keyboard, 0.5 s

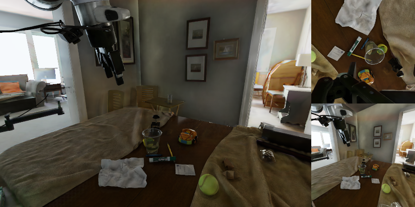R -134 61 505, 13 95 29, -58 -17 80, 88. Camera 440, 0 27 96, 100 0 0

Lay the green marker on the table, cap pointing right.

> d92 f88 w37 k5 e9 j8 x36
